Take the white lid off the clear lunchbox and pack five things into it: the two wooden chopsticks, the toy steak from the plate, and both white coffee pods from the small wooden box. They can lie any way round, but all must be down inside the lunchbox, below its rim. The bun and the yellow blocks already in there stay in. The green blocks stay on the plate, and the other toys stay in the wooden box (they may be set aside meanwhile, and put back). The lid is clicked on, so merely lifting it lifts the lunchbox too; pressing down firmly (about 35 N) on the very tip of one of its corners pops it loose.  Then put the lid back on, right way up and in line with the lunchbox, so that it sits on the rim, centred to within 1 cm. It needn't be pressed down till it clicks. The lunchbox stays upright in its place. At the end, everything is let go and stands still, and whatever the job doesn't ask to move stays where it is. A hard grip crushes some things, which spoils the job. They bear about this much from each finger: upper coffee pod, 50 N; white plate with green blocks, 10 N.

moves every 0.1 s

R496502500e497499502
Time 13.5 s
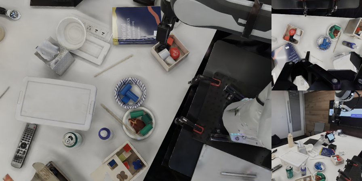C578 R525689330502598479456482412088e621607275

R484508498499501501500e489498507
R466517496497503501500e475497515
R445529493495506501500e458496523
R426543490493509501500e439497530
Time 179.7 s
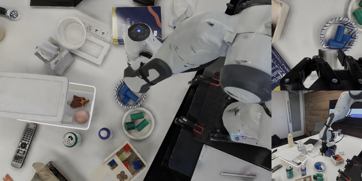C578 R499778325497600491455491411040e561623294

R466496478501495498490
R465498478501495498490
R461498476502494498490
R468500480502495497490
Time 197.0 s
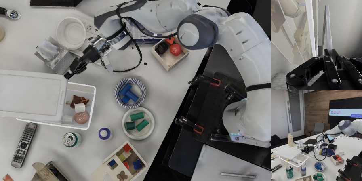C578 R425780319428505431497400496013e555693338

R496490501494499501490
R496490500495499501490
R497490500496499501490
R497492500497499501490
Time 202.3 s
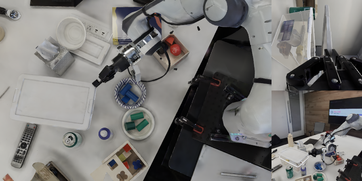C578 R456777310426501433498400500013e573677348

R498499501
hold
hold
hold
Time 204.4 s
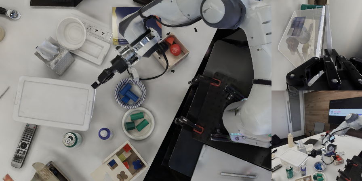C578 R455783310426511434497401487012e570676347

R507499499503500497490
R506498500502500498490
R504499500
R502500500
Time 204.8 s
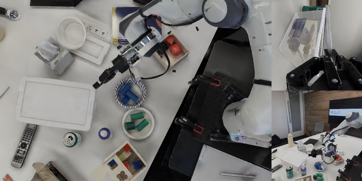C578 R457782309426514434494401485012e570673347

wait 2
R499502500
R499502500
R499502500
R499502500500500500540
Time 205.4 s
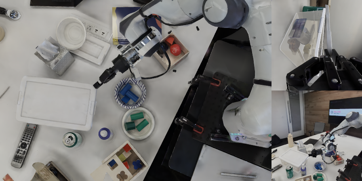C578 R457782310426515434494401485013e570673346

R499502500500500500540
R499502500500500500540
R499501500500500500540
R498501500500500500540
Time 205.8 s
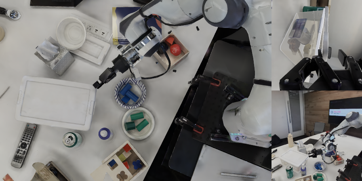C578 R457782309426515434494401484046e570673346

R498501500500500500534
R498501500500500500524
R499501501500500500514
R499501501
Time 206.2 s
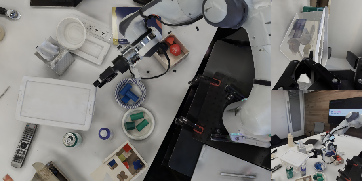C578 R457782309426515434494401484076e570673346

R499501501
R499501501
R499501501
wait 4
R511499510
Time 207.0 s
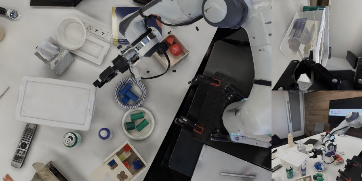C578 R457783310426515435494401484076e570673347

R522497520
R522496519
R516470511500499499500
R508445500500498498500
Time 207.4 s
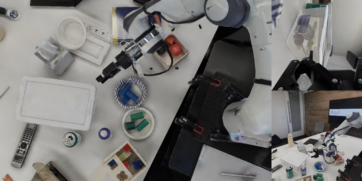C578 R459783315424516437493402484076e572671347

R499442487504499491460
R493447478507501484460
R491465474510504478460
R492480471512505475460
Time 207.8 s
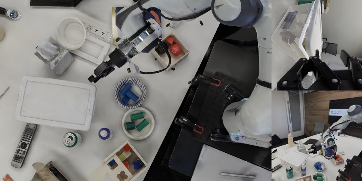C578 R453771312425527440482404478047e570658341

R492490472512506474460
R491495475512507475460
R483498478511508477468
R476500480511509479478
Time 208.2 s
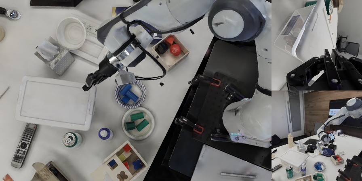C578 R447771304431551450459414468006e562648330

R477499485508508483489
R470501489506507489500
R465504494503506493500
R460509499502505495500
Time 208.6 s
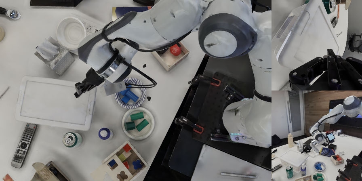C578 R438770298435562457449422465000e553647321

R467511502501504496500
R465516501500503497500
R465517500
R465517500
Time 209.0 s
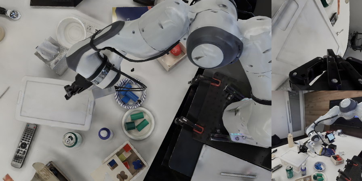C578 R428773296435563458447423465000e547651316

R468516500
R475513501
R479511502
R483510504
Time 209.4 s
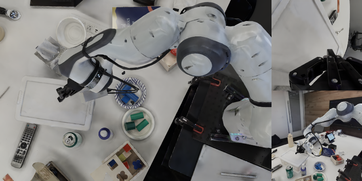C578 R421775294435563458447423466000e542657313

R486509504
R488508504
R489508503
R490508503
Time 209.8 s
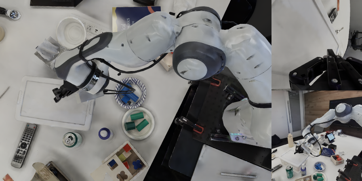C578 R417776294435563459447423466000e540659312

R490508503
R492508503
R495507504
R498506504
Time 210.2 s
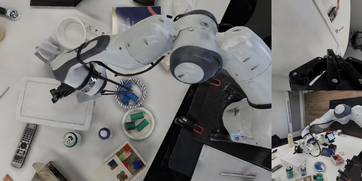C578 R414777293435563459447423466000e538661311

R500505504
R501505504
R501504504
R501503502
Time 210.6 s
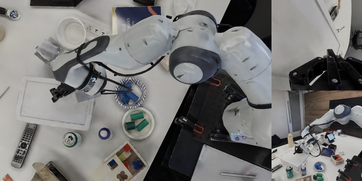C578 R414778294435564459446423466000e538662311

hold
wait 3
R500502500
R500505500
R500507500
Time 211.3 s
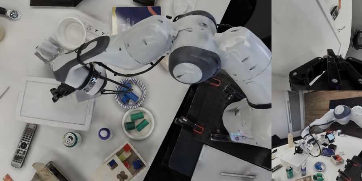C578 R415779294435564459445423466000e538662311

R500509500
R500510500
R499509500
R499509500
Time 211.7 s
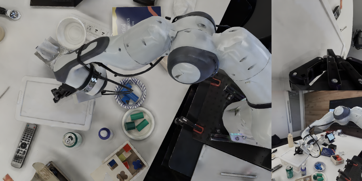C578 R415781294436564459444424468000e537664311

R499510501
R499509500
R499510500
R498510500
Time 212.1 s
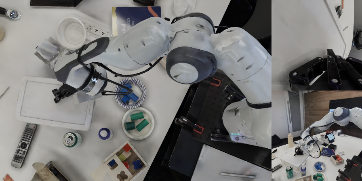C578 R415784294436564459444424468000e537666311

R498509500
R499510499
R500513499
R501515499
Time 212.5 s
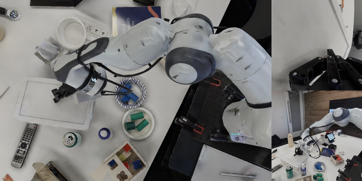C578 R414784295435564459445423468000e537667311

R501517499
R502519499
R503520499
R502519499
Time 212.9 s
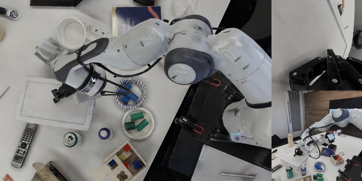C578 R414786295435564459445423468000e536668311

R504523499
R505524499
R505524499
R506524498
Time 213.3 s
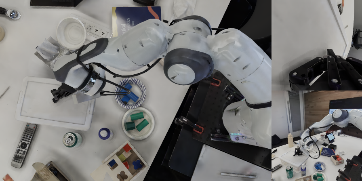C578 R413786295435563459446423467000e536669311

R507524498
R508524498
R500500500500500500500
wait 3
R506490502500500500540
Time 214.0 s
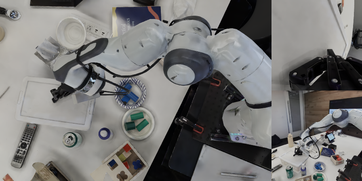C578 R412786295434563459446423467001e536669311

R511479504500500500540
R520462508500500500540
R531449511499500499540
R538437512499500499540
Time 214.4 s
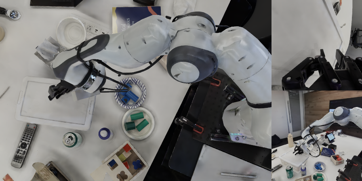C578 R413779298434563460446423466036e538663312

R542430510498500499540
R542436504498499499540
R540446500498499499537
R533464495498498499528
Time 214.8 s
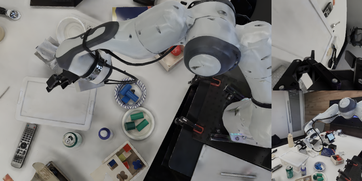C578 R420762303433564461446423466075e546649312

R526479492497498499518
R520488490497498499509
R515493491497499500500
R512493493
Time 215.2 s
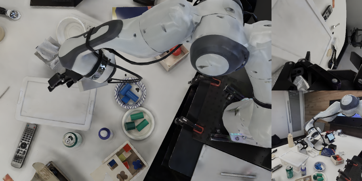C578 R423760302434564460445423466088e548644312

R510491494
R508490495
R506491497
R504495498
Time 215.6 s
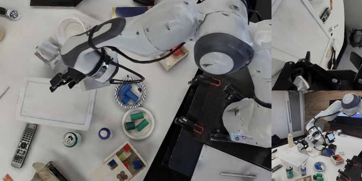C578 R425758301434563459445422468088e550642312

R501498499
hold
R498502500
R498502500
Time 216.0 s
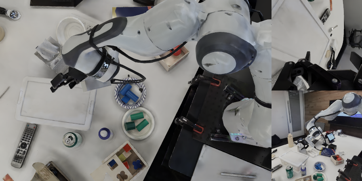C578 R426758301434563459446422467088e550642312

R498502500
R498502500
R498502500
R498502500
R498502500
R498502500
R498502500
R498502500
R497502501
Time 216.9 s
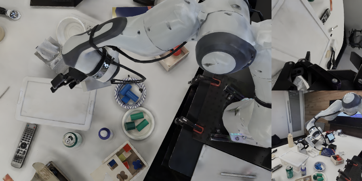C578 R426758301434563459446422468088e550642312

R497501501
R497500501
R497500501
R497500501
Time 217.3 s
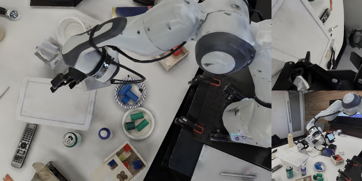C578 R426758301434563459446422468088e550642312

hold
hold
hold
hold
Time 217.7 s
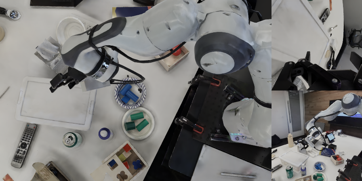C578 R425758301434563459446422468088e550642312

hold
hold
hold
hold
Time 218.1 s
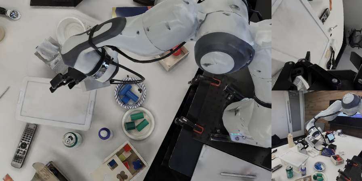C578 R425758301434563459446422468088e550642312

hold
hold
hold
hold
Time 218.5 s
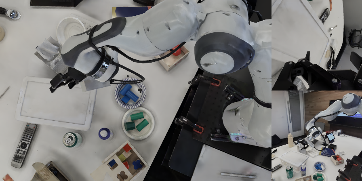C578 R425758301434563459446422468088e550642312

hold
hold
hold
hold
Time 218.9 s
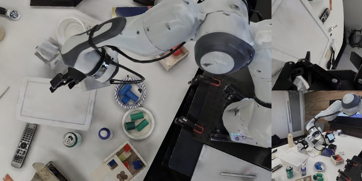C578 R425758301434563459446422468088e550642312

done
